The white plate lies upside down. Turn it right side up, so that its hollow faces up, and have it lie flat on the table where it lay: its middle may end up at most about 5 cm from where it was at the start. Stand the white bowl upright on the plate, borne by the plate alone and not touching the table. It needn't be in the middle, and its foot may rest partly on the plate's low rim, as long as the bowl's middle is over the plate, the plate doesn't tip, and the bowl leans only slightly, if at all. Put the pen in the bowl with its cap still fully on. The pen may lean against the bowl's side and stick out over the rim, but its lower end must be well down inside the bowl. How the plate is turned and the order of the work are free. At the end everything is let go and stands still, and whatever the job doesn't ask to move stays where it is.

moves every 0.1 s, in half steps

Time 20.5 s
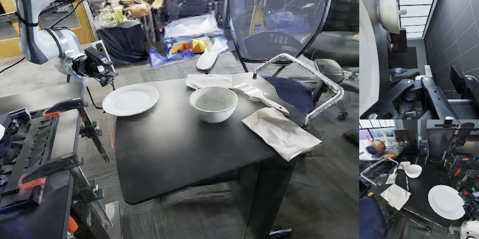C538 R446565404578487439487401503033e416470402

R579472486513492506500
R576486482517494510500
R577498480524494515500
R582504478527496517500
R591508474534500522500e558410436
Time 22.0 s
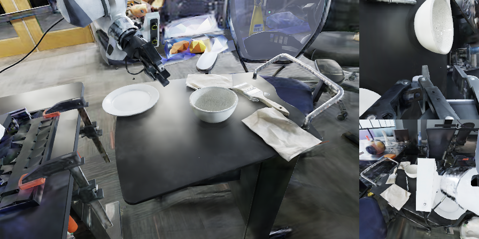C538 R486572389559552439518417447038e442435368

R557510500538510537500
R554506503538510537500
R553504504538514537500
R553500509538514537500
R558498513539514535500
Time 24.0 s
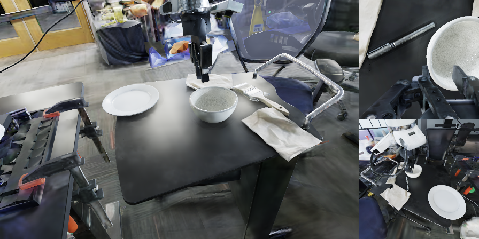C538 R511572387507597477523476406038e452429333

R510510522506496505500
R511508518506496505500
R511508514505496504500
R507506508
R504506502
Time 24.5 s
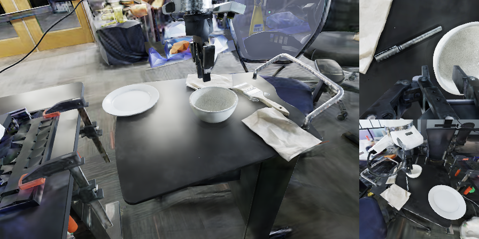C538 R513573390505598480525480405038e454431332

hold
hold
R499496497
R499494497
R498494495
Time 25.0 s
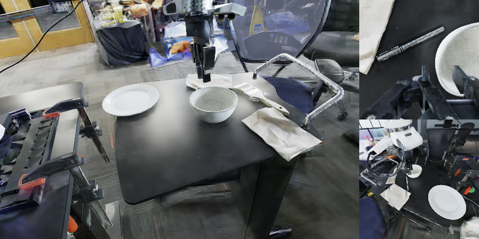C538 R513574390505598481526480405038e455432332

R500496496
R500496496
R500496496
R502496496
R502496496
R501496498
R501496498
hold
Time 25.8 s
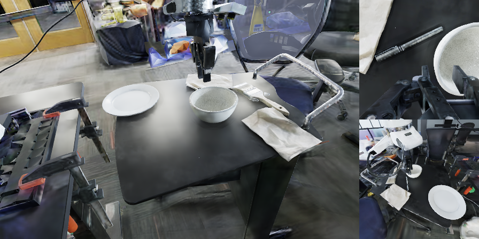C538 R513573390505598480526479406038e455432332

hold
hold
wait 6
R498526490
R498552486
R500566487
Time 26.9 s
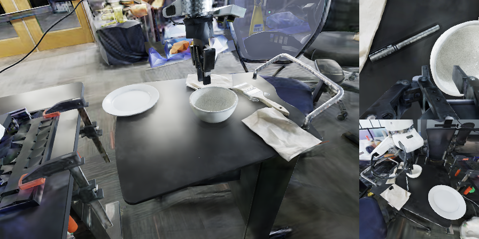C538 R513575388505597478526477406038e455432333

R502572496
R502562505506502501500
R506550511506502501500
R510534518507502499500
R512524521507502499500
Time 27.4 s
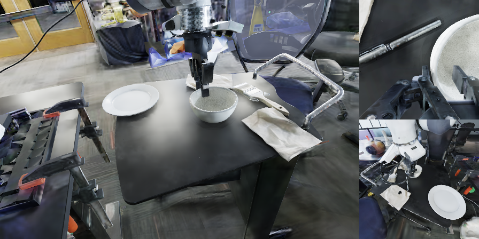C538 R511583385505597477526476406038e457436333

R514518522507502499500
R515518520507502499500
R513518519507502499500
R511518518507502499500
R509518515
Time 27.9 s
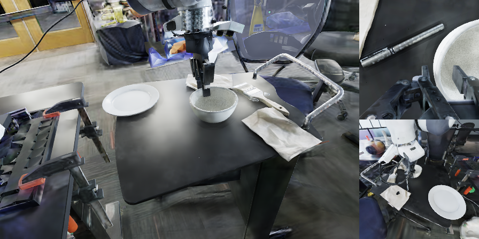C538 R512584386505598479525478406038e458437333

R506514511
R504508506
R503502503500500500493
R502498501500500500493
R500494500500498500493
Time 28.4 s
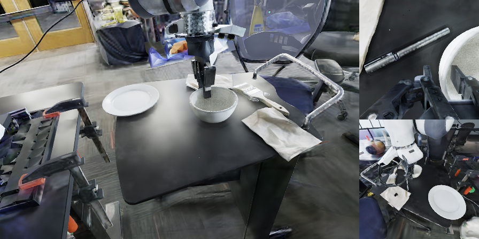C538 R513586388505598480525480405032e459439333

R498494499
R498496499
R496496498
R496496498
R496496498
R496496498
R496496498
R497496497
R497496497500500500468
R497496497500500500468
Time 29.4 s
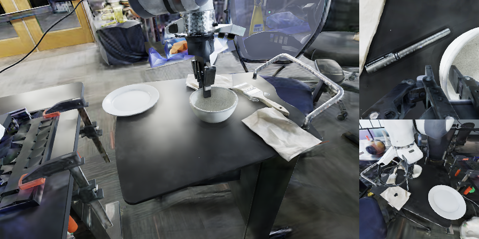C538 R513585388505598480525480405024e459439333

R497496497500500500471
R497496497500500500481
R497498497500500500490
R499498497500500500492
R499498497500500500492
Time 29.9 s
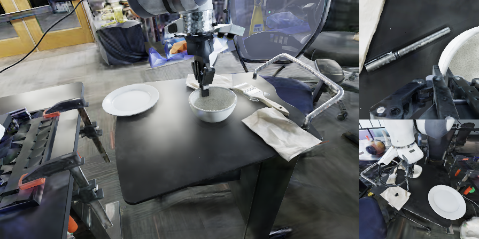C538 R513585387505598480526479406008e459438333

R501498498500500500492
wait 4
R502480501
R502462501
R480434511
R457414518
R457428513
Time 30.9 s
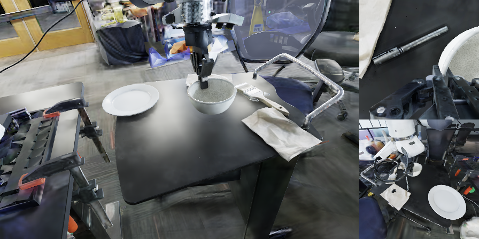C538 R511578390506598482526481405008e456434332

R464450501
R479474493495502502492
R487490490494504504492
R493498492496504505492
R495498496497504503492
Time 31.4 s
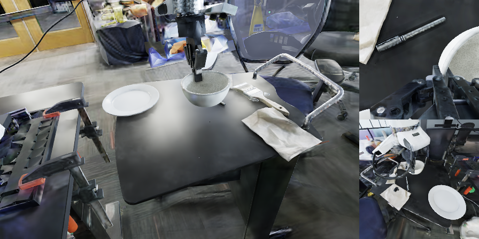C538 R508574389506598480526480406008e453429332

hold
hold
R501498503
R503498503
R505498502
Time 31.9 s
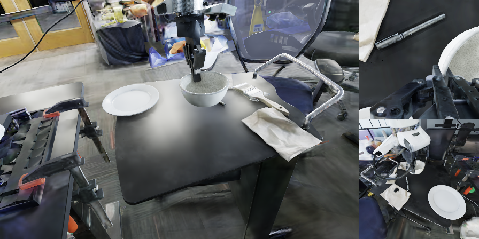C538 R507573389505598480526479406008e452429332

R505498502
R504500502
R504500502
hold
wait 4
R473504516500510500492
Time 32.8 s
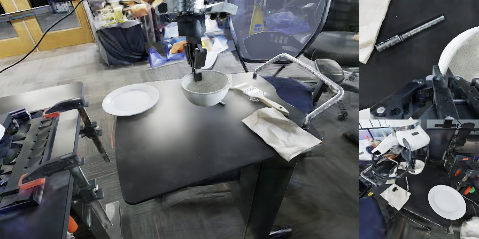C538 R508573390505598480525479406008e452429333

R446508530499520502492
R423510544499528502492
R428510537499524502492
R424512536500526500492
R421512532500528500492
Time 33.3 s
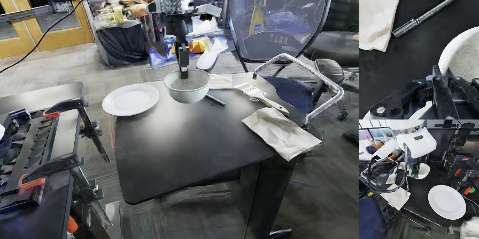C538 R497574397501598479512479403008e452429336

R414512535500532500492
R429508529500526500492
R428508533499526497492
R425508534499530497492
R416510539499532497492
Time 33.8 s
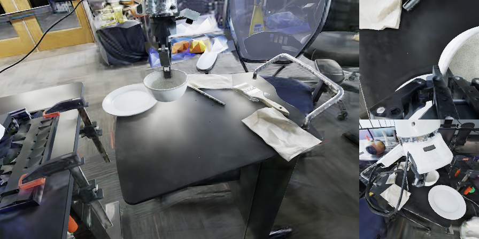C538 R484576404497598479495479402008e451429341

R429508529501526498492
R429512531501528498492
R429514531501530498492
R430516534503530499492
R434516534503526499492
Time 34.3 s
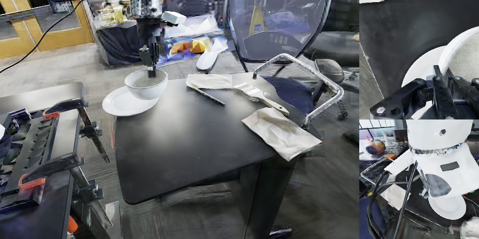C538 R471578410494597478478477405008e449429346

R445522530503528499492
R453526525505528498492
R462530520505526498492
R469530514504524500492
R474528513504520500492
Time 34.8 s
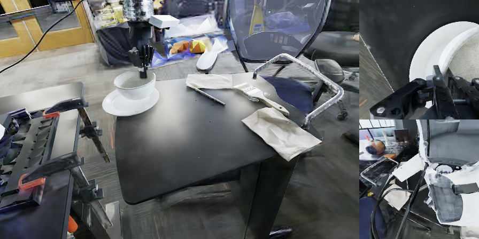C538 R464580414492597479466478409008e449430349

R480524511504518500492
R485524509504512500492
R489528506503508499492
R491526505
R495526506
